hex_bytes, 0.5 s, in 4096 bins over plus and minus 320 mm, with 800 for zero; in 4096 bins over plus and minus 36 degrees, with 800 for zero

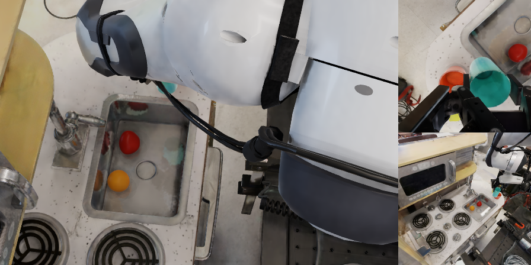R -58 852 531, 0 100 0, -74 0 -67, 49. Camera 970, 0 90 43, 100 0 0

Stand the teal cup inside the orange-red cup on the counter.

7707537FF7F6805801E6C
